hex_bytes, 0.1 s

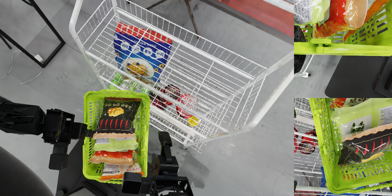R 31 695 45, -15 73 66, 20 -64 75, 97. L -231 816 73, 21 98 -2, -97 21 13, 7. Camera 749, 0 96 28, 100 0 0

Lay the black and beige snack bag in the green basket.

7B480C7CD84C81A84500080281678F8058367F9FFF
